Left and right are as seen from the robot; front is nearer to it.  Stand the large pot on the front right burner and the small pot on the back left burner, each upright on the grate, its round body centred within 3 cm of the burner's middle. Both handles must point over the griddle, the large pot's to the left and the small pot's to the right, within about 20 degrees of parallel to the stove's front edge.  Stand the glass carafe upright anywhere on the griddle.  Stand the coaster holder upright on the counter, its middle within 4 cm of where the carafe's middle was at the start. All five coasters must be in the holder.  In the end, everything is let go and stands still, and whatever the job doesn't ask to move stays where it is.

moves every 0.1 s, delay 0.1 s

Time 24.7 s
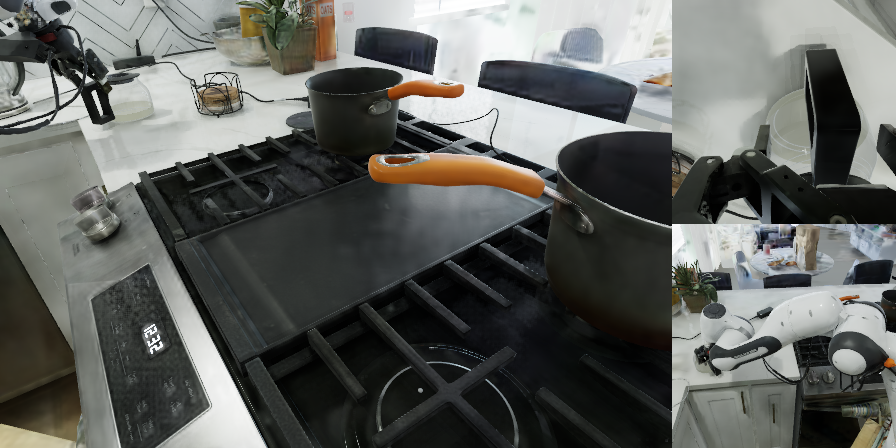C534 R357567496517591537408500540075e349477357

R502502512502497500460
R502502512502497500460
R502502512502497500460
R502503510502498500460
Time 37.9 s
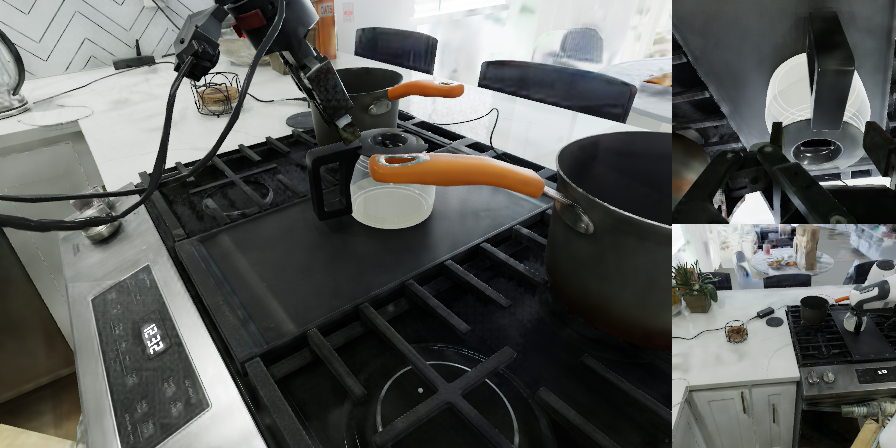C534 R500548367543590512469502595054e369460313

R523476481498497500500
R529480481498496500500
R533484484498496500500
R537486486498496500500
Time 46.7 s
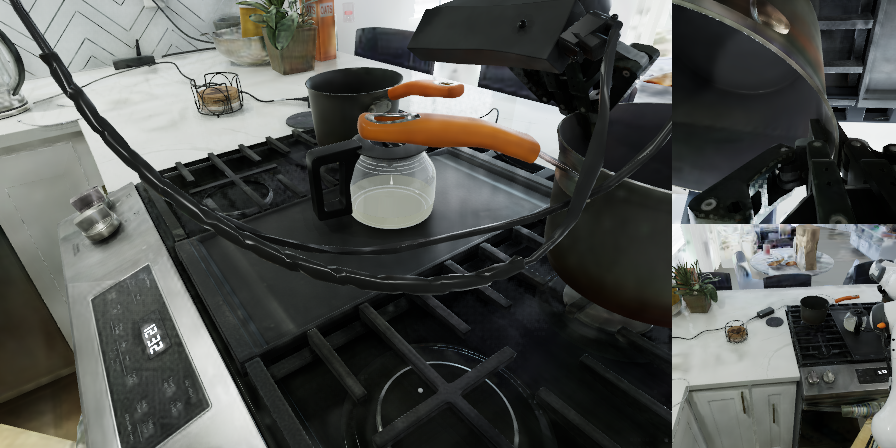C534 R561545348549586514455511589005e410490329

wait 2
R496496494500503500496
R492493490500506500496
R486489484500513500496
R480486482500519500496
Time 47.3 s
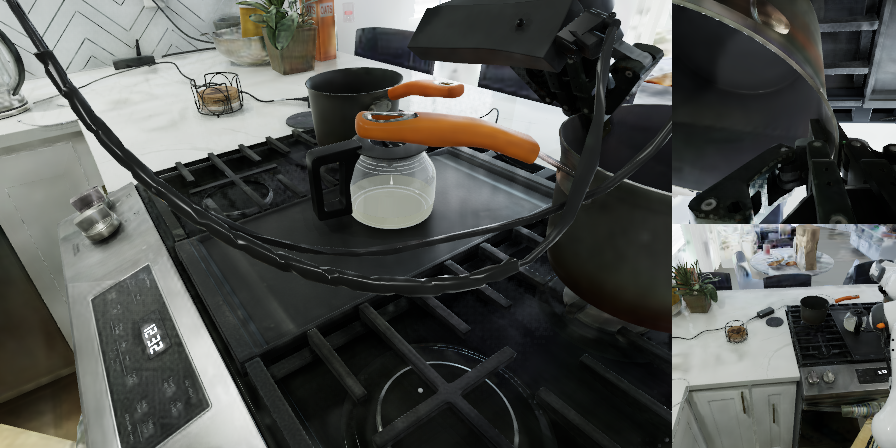C534 R561545346549586511459512590005e409489329

R474484481501523500496
R471484482502525500496
R470486481502526500496
R470488480502526500496
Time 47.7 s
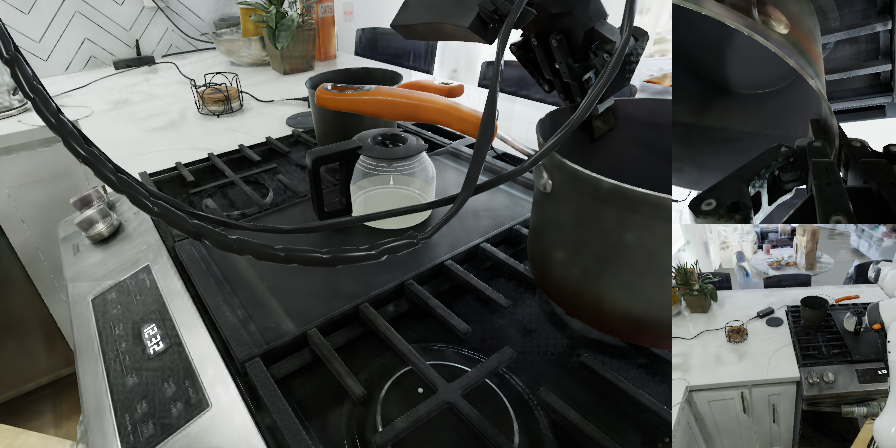C534 R556540340551586498482513597005e404485333

R471490478502526500496
R471491478502526500496
R470493478502526501496
R469495478502526502496
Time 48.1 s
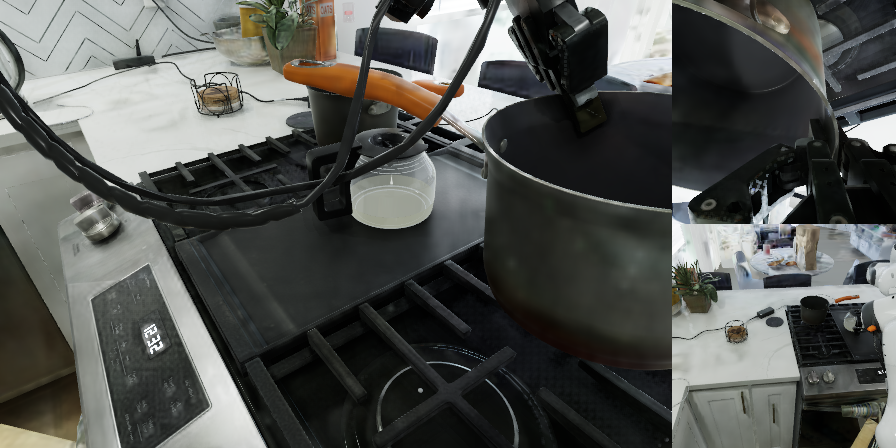C534 R550537333550585484510513599005e398482336

R469498478502526502496
R470501478502526502496
R470505478501527502496
R471509478501527502496
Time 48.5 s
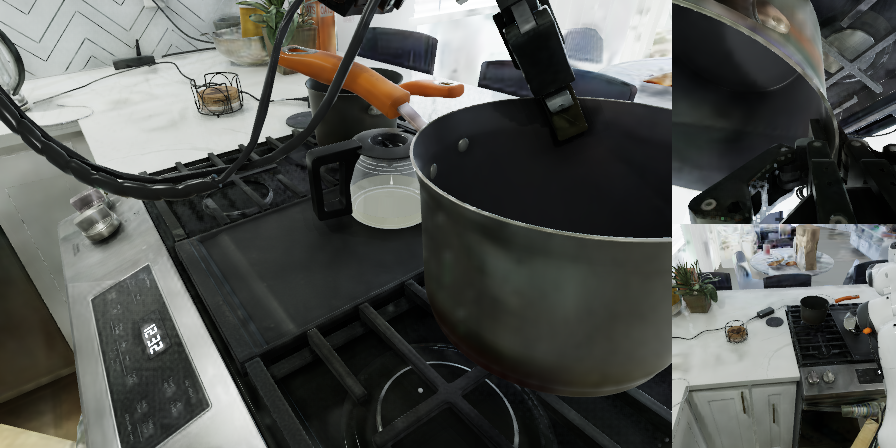C534 R543536326544585472537511592005e394480339

R474517479500521502496
R477523480499514502496
R483521485499508502496
R488522490499504502496
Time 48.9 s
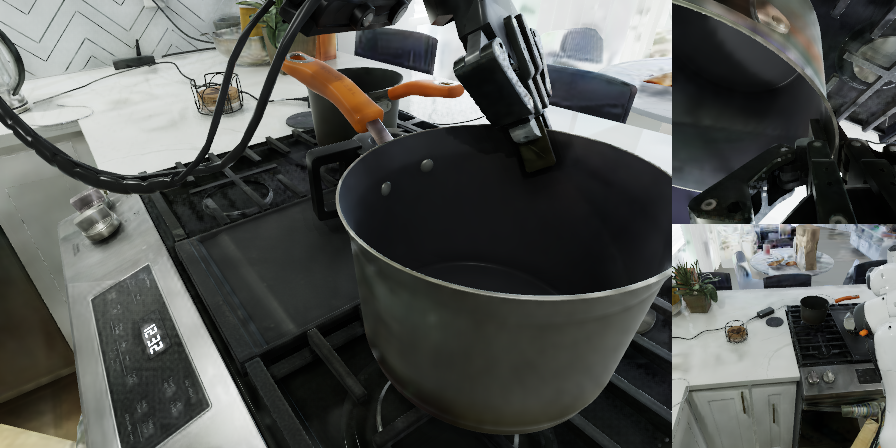C534 R536540320537586465556510582005e392480341

R493520494
R496517497
R497516499
R498514500
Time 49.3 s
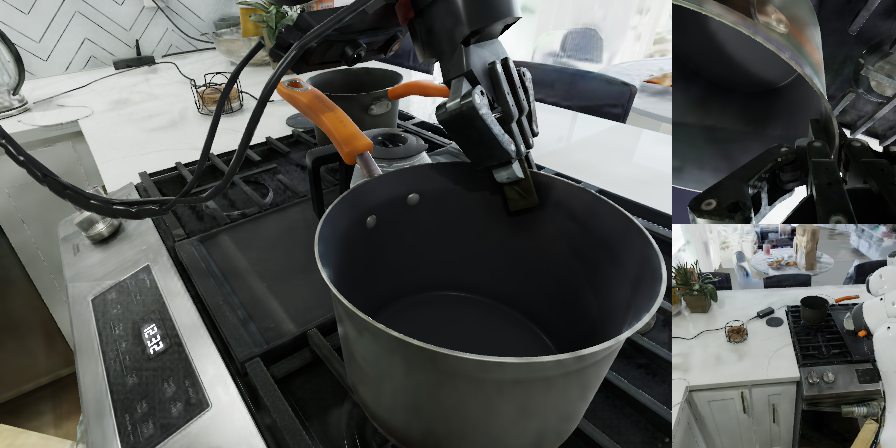C534 R534546317535586463558511581005e391480342

R499512501
R500510502
R500509502
R500510503
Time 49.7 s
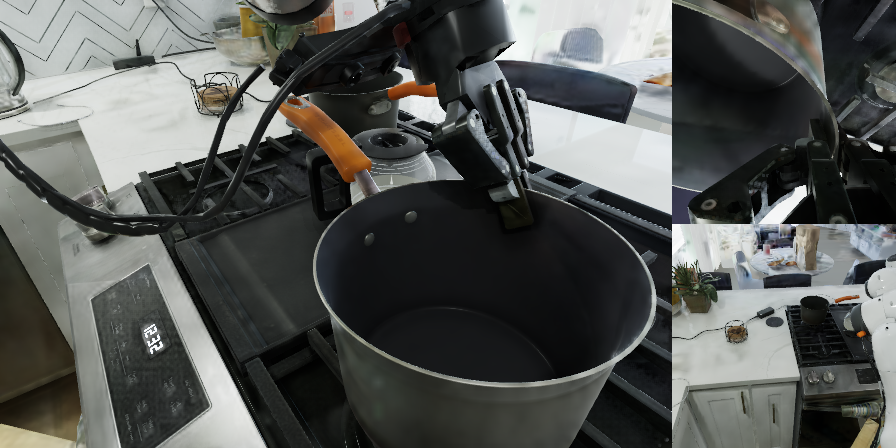C534 R534550316535586462558511580005e391481343

R500509504
R500509504
R500508504
R500506504501499500531
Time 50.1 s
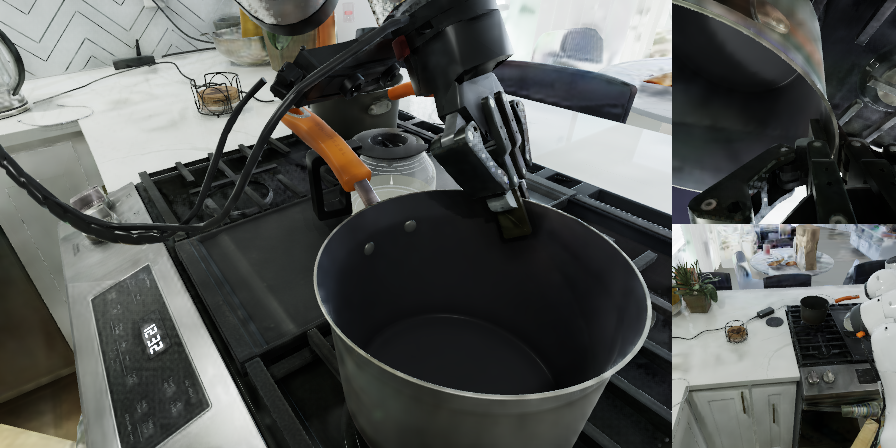C534 R534552316535586462558512580005e391481344

R500504504501499500531
R500503504501499501529
R498506504501499502521
R497507504501499502513
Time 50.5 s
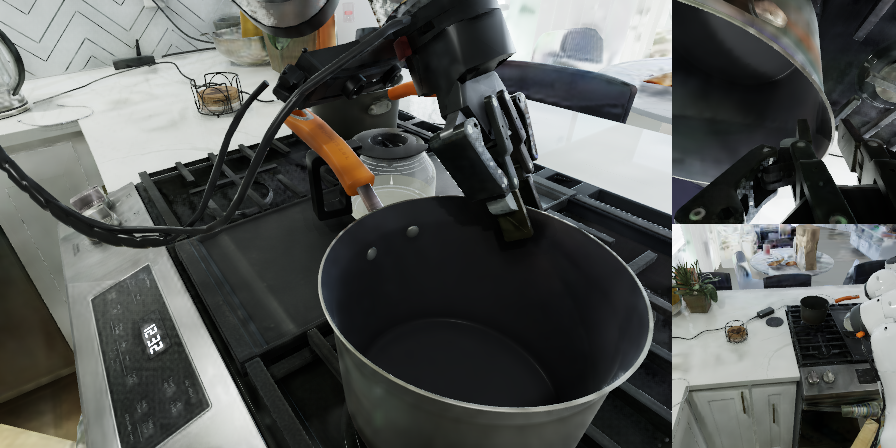C534 R535551316536585462558511581027e391481344

R497507504501499502505
R497507504
R497506502
R497505500
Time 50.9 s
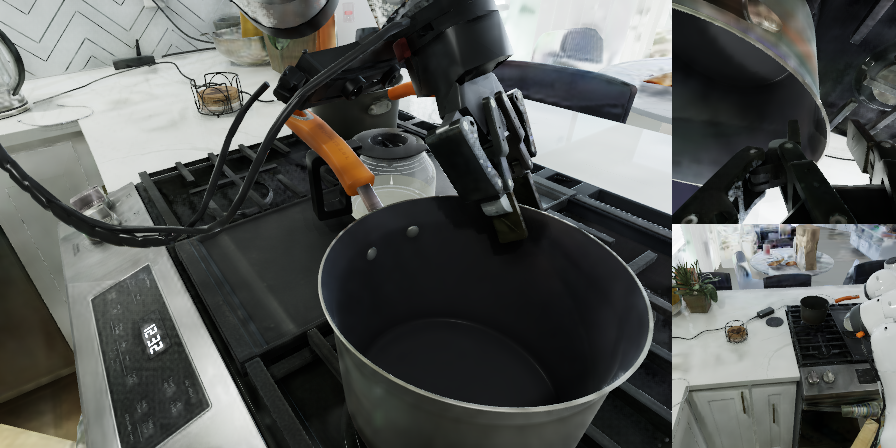C534 R534552317536585462558511581036e391482344

R498504499
R498502498
hold
hold
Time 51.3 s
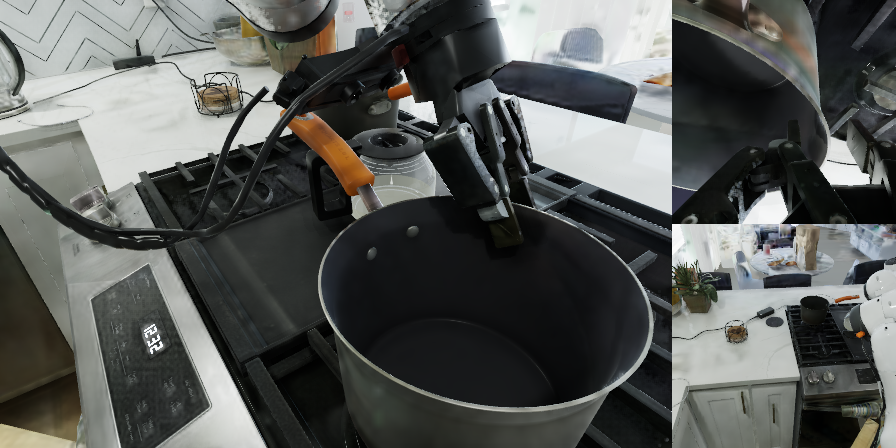C534 R534553317535586462558512581036e391482344

hold
hold
R499500502
hold
hold
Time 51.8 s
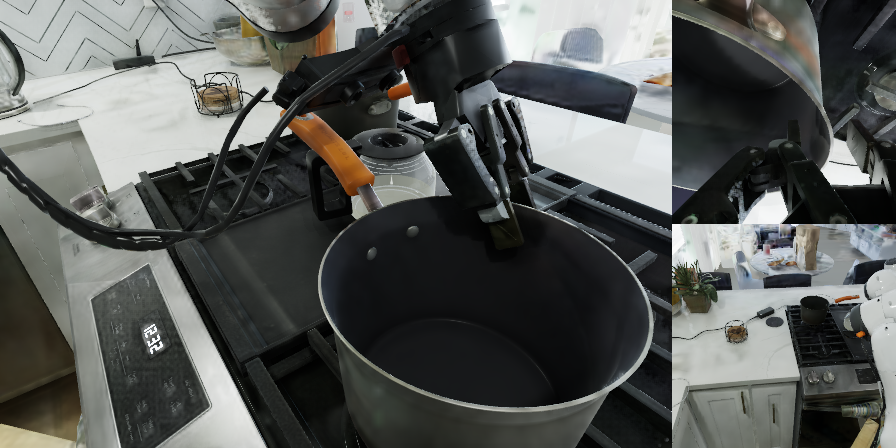C534 R534553317535586463557512581036e391481344

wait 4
R498493503
R495486506
R487472518500500500508
R479459528499500500508
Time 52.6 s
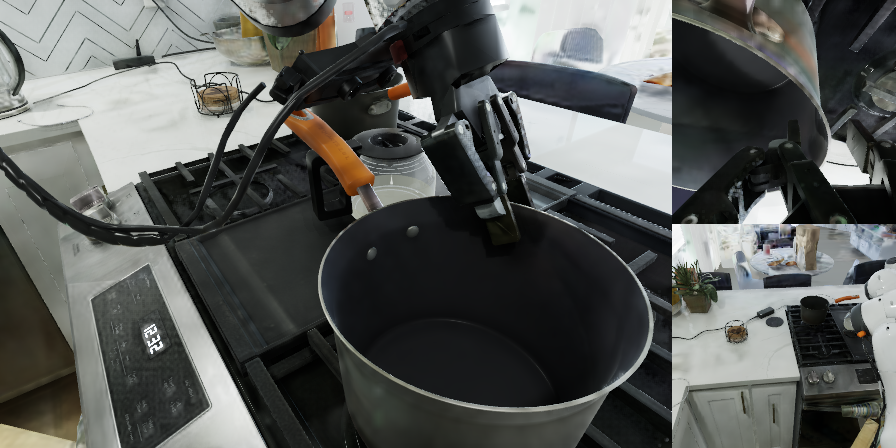C534 R533552318535586464557511581037e390480343

R476462537499499499506
R475470542499499498500
R477481539
R478491537498499498500
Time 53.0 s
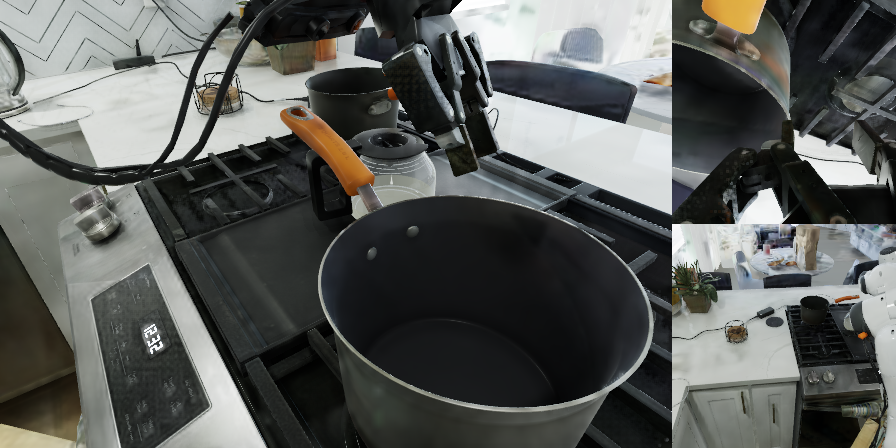C534 R527542331536587467554510584044e383476343

R479496535498497498500
R480497534498497497500
R480496535499496497500
R481495537500495496500
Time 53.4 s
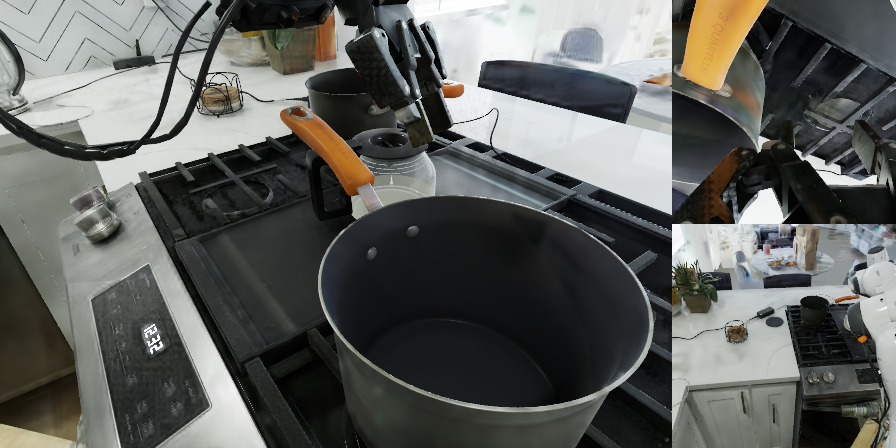C534 R520542343537587468549511587044e378474344

R483495536500494495500
R483495536501493495500
R482495537501493495500
R482495536501494495500
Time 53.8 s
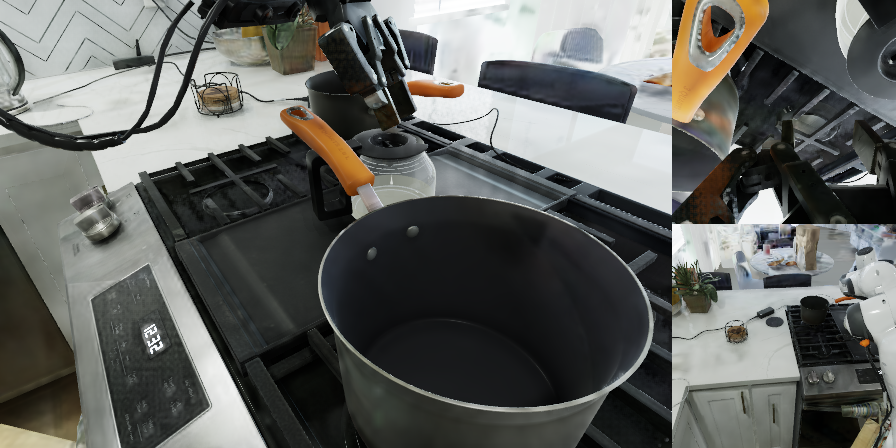C534 R514542356540587472541510591044e372471343

R482494537501494495500
R482494538501493495500
R483494536501494495500
R483494536502494495500
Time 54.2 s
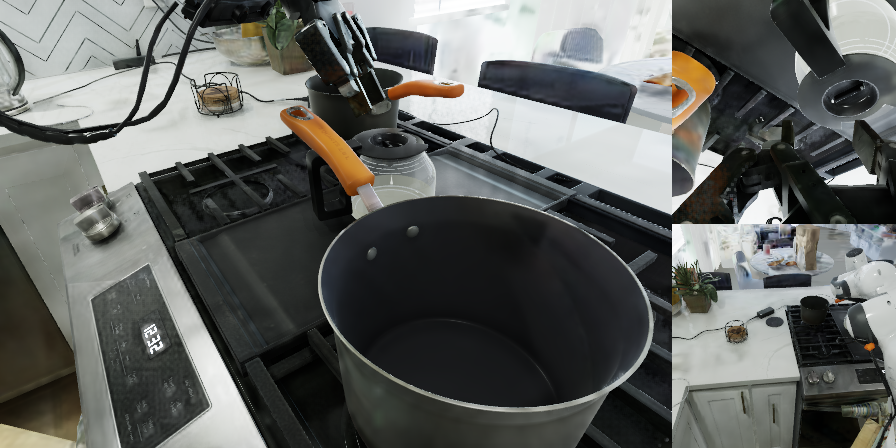C534 R507543369543587477533509594044e367469342

R483493537502493495500
R483493536502493495500
R483493536502494495500
R482493537502494495500
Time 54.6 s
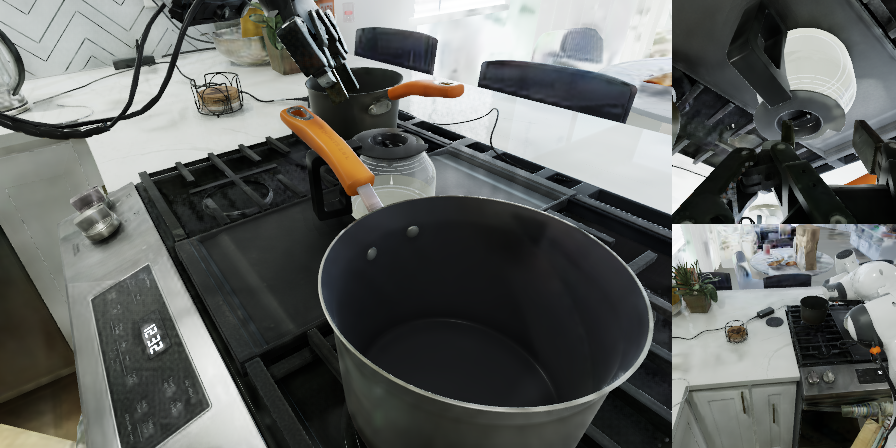C534 R500543382545587482524507597044e364468341

R483493536502494495500
R483493537502493495500
R482493537503493495500
R483493536503494495500
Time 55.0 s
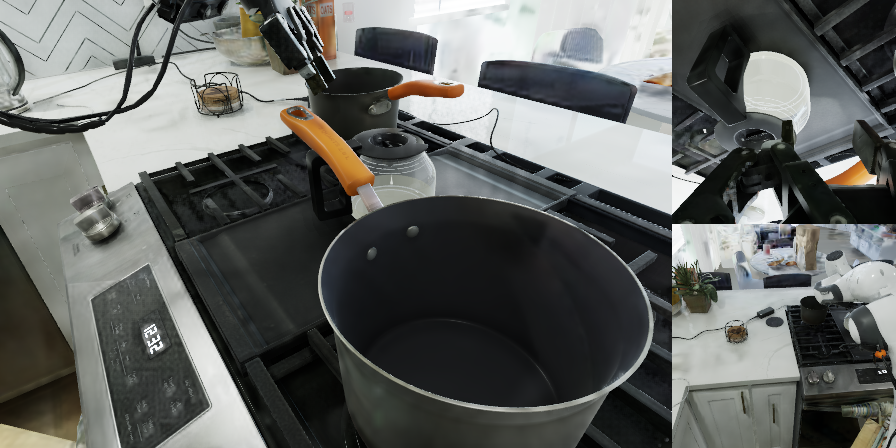C534 R493543394548587488515506599044e361467340

R482493537503494495500
R481493538503493496500
R481493538503493496500
R481494539503493496500
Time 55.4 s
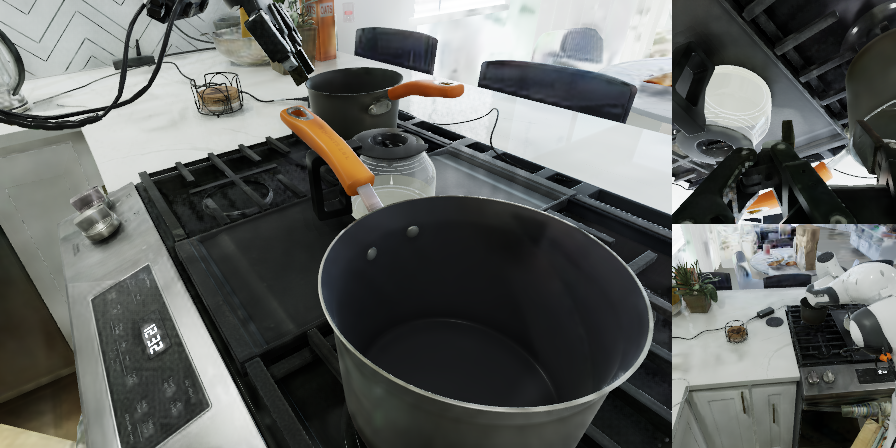C534 R486542405549587494506504600044e359466339

R481494540503493496500
R481494539503494496500
R481494539503494496500
R481493540503493496500
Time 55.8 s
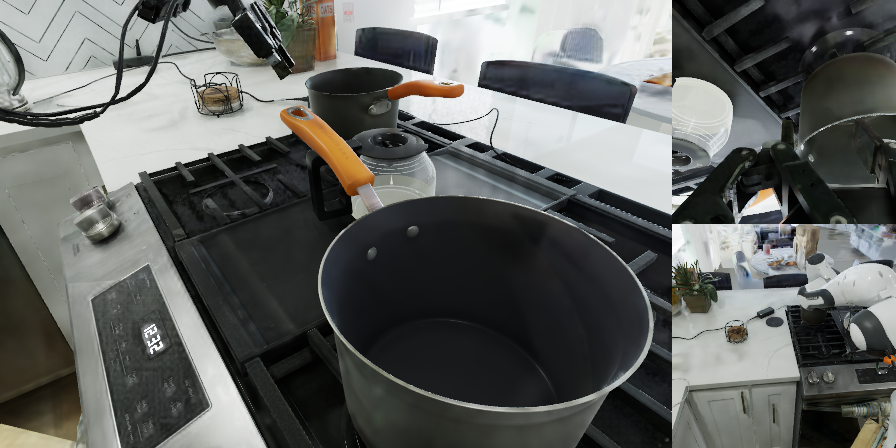C534 R478543418550587500497502600044e357466340

R482492539503493496500
R482492540503493496500
R482492541503493496500
R483493540502493496500
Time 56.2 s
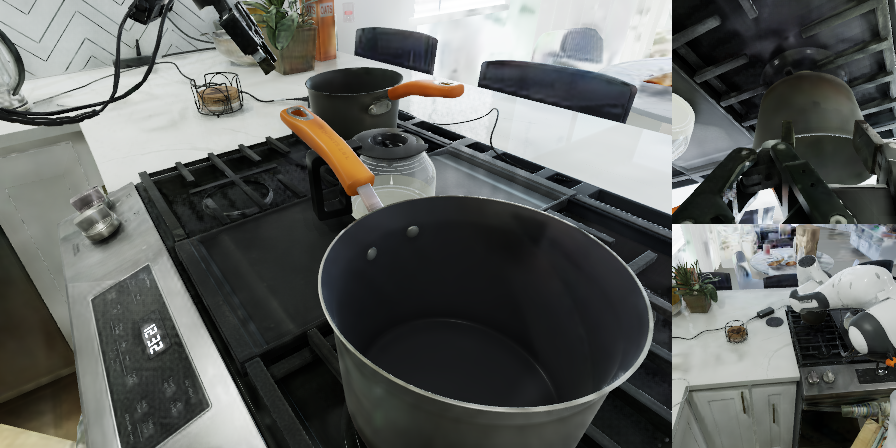C534 R470543429550586507488499599044e356466340

R483495541502493497500
R483497542502493497500
R484498542502493497500
R486500542502492496500
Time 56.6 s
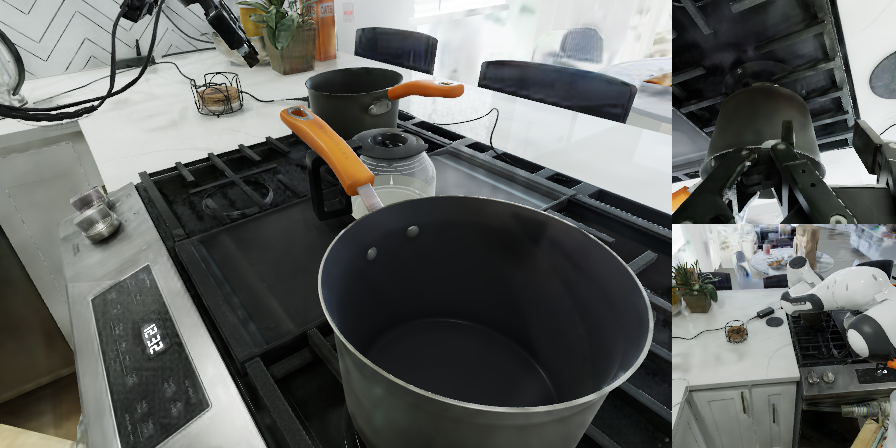C534 R461542441549586513479497598044e355467341

R487503543501492496500
R489504542501493496500
R489506543501493496500
R488507545501493496500
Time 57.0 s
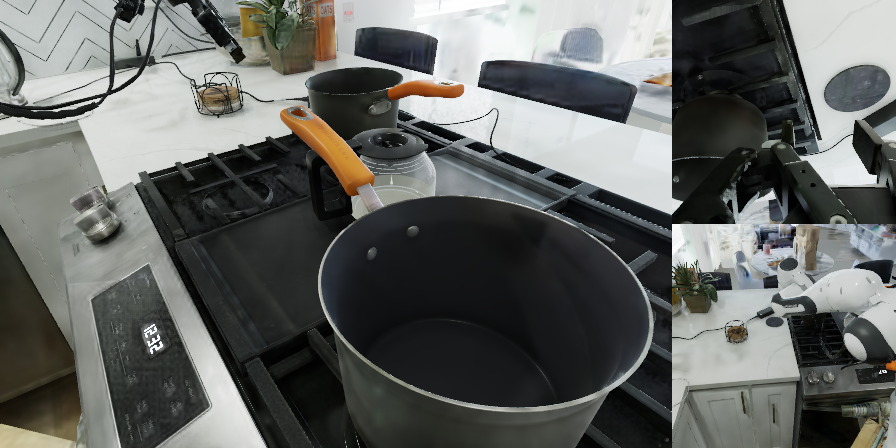C534 R453543452547586520470495595044e353468344

R489508544501493496500
R488509544501493496500
R488511545501493496500
R489512544501493497500
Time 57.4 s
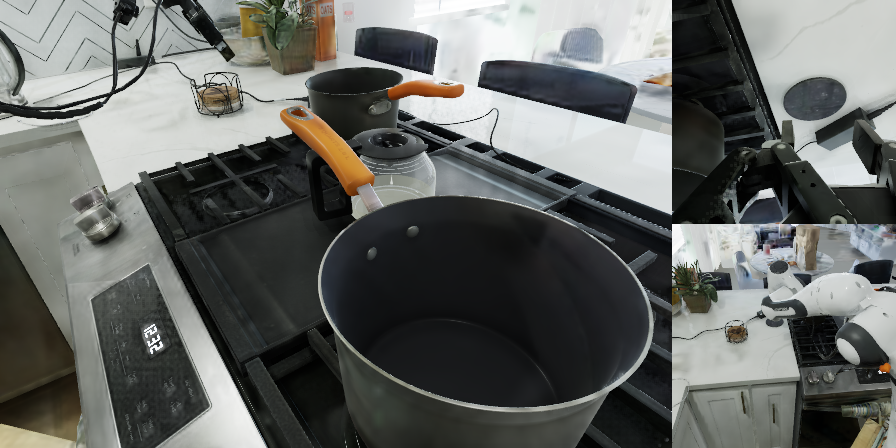C534 R445544464545586525461493592044e352470348

R488513545501493497500
R488514545501493497500
R488515544502493497500
R488517545501494497500
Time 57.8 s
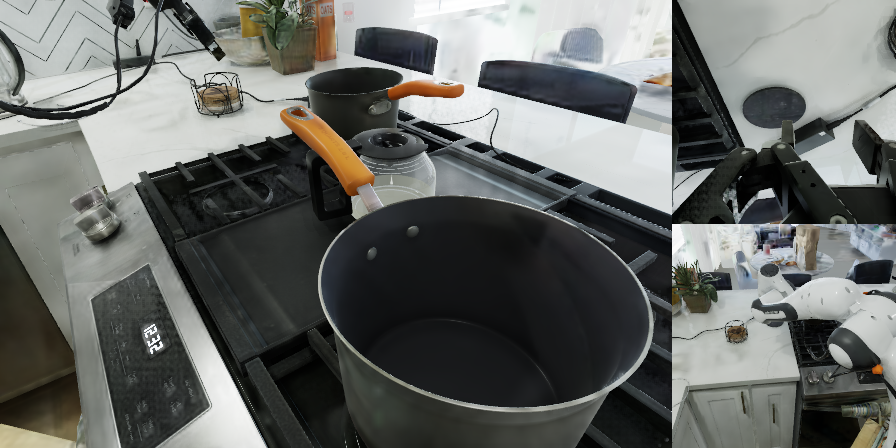C534 R437546475543585531453492588044e351474352

R488518545501495497500
R490519543501496497500
R495517535500497497500
R499519530500499497500
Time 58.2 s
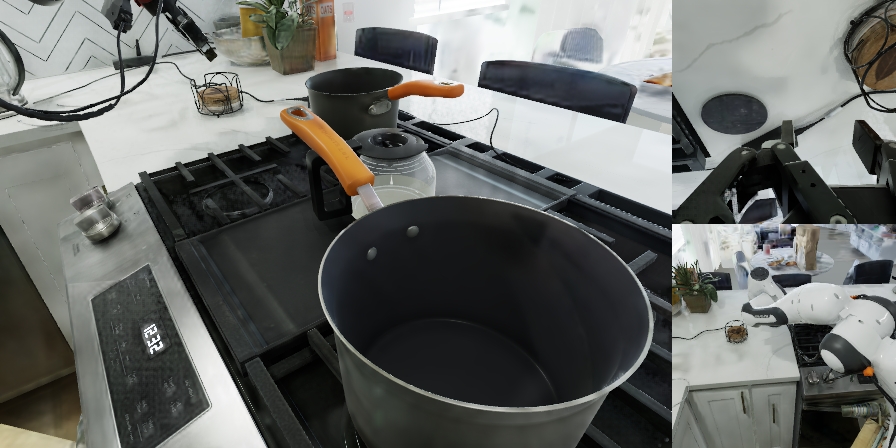C534 R429548486540585535448490585044e351477357

R501519527
R502519525
R502519523499500498500
R503519520
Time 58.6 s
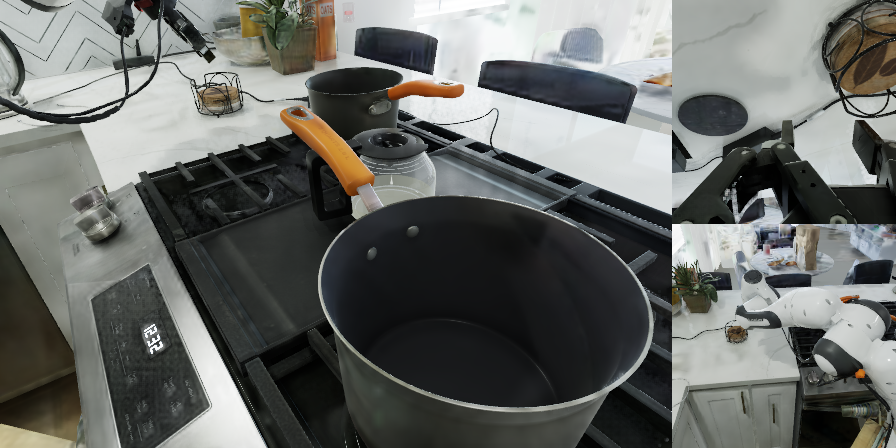C534 R427550492541584536446490583044e350481361

R503518517
R503518515
R503518514
R502518513
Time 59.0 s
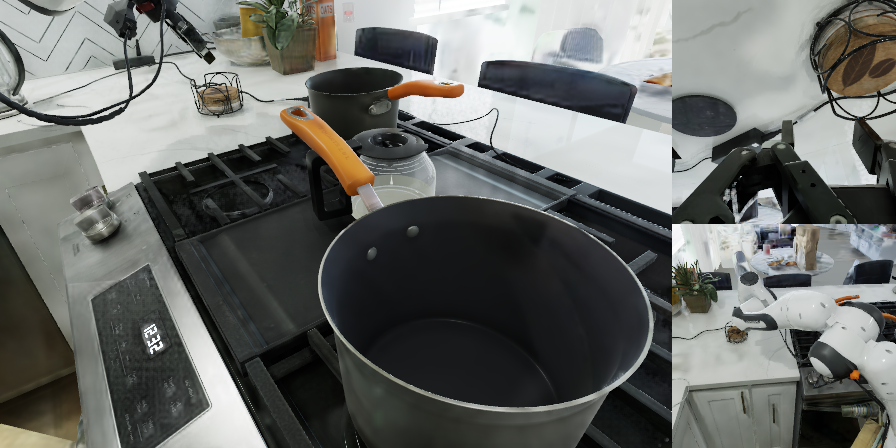C534 R426551495541584537445490583044e350484363

R503518512
R504517510
R505516508
R505515506
